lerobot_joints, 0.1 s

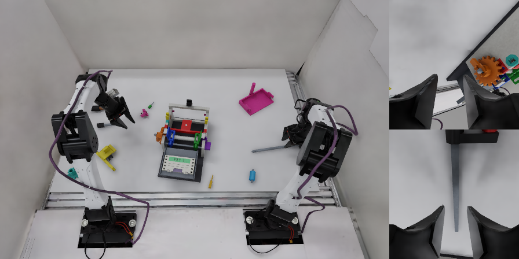R joints -25 106 74 -55 2 59, 312 -419 51, 5 -7 -100, -99 -13 -4, 30. L joints 5 122 106 -74 24 -20, 385 261 108, 4 -40 -91, 43 -82 38, 38. Camera -170 -14 946, 53 -1 -85, -1 -100 0
{"right_j1.pos": -24.6, "right_j2.pos": 105.9, "right_j3.pos": 74.3, "right_j4.pos": -54.7, "right_j5.pos": 2.5, "right_j6.pos": 58.7, "right_grip.pos": 32, "left_j1.pos": 4.7, "left_j2.pos": 122.2, "left_j3.pos": 106.3, "left_j4.pos": -74.3, "left_j5.pos": 24.0, "left_j6.pos": -20.2, "left_grip.pos": 40}

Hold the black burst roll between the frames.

{"right_j1.pos": -24.6, "right_j2.pos": 105.9, "right_j3.pos": 74.3, "right_j4.pos": -54.7, "right_j5.pos": 2.5, "right_j6.pos": 58.7, "right_grip.pos": 32, "left_j1.pos": 5.8, "left_j2.pos": 122.8, "left_j3.pos": 109.5, "left_j4.pos": -75.7, "left_j5.pos": 23.1, "left_j6.pos": -12.8, "left_grip.pos": 40}
